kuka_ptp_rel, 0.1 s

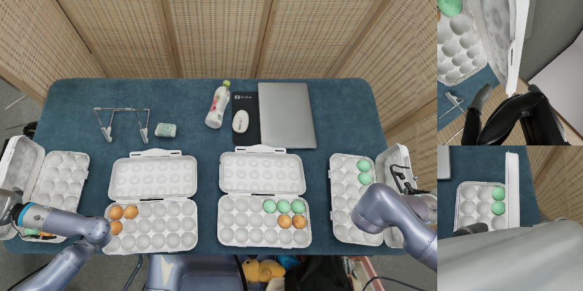R joints 33 -72 54 -100 26 116 -48, 333 -552 247, 48 -16 -86, -12 -99 12, 57, tips 3 85 130, -4 135 149, -17 76 98, -26 86 79, -42 85 69. L joints -19 -113 -60 -76 55 111 73, 343 558 229, 67 45 -59, 5 76 64, 58, tips 16 85 130, 35 136 148, 33 79 88, 40 87 67, 56 85 58. Camera 225 -19 858, 36 -1 -93, 0 -100 1

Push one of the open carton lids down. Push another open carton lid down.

R: PTP_REL {A1 0.22, A2 -0.89, A3 -0.52, A4 1.91, A5 -0.49, A6 -1.51, A7 -0.08}
R: GRIP(50.1)
R: SET_thumb({thumb_x 0.2, thumb_y 1.6, thumb_z -1.5})
R: SET_index({index_x -0.2, index_y -1.2, index_z -0.1})
L: PTP_REL {A1 -1.42, A2 -0.51, A3 -0.87, A4 3.78, A5 -0.55, A6 -1.56, A7 -2.02}
L: GRIP(48.8)
L: SET_thumb({thumb_x -0.4, thumb_y 1.5, thumb_z -1.3})
L: SET_index({index_x 0.3, index_y -2.2, index_z -0.3})
